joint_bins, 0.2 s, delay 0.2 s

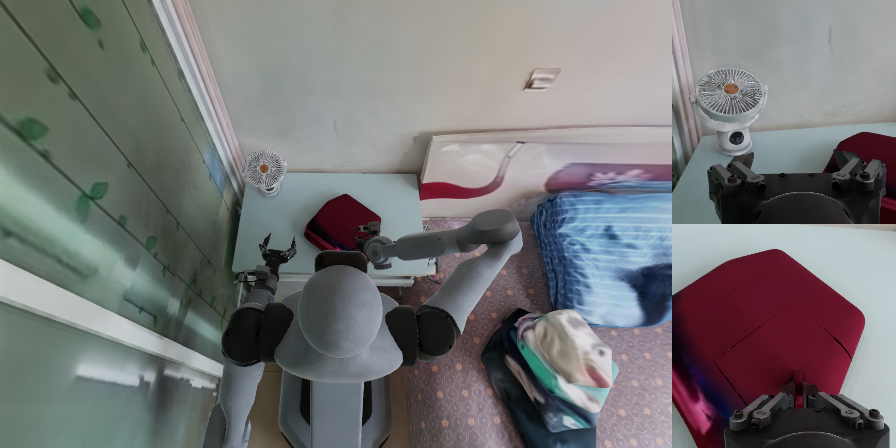R joints -151 -50 83 117 125 4 50, 457 -97 259, 53 11 -84, 19 -98 -1, 10. L joints 100 -78 -34 -130 -11 15 1, 420 213 366, 96 -13 -25, -13 -99 2, 90. Camera -171 6 1540, 48 1 -88, 2 -100 0

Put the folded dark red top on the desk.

128 128 128 128 128 128 128 92 128 135 131 128 123 127 121 255
